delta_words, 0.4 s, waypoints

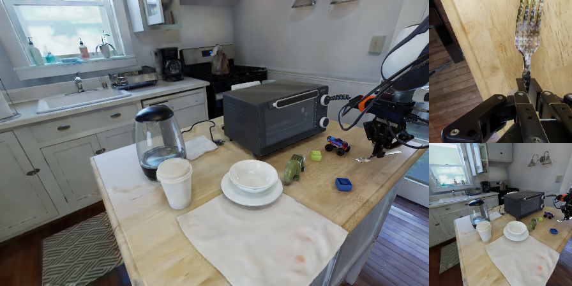R 487 353 555, 0 100 -2, -29 2 96, 11. Camera 404, -3 46 89, 100 6 0

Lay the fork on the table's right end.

R right 9 down 24 away 15 tipaway 1 tipright 1 close 11
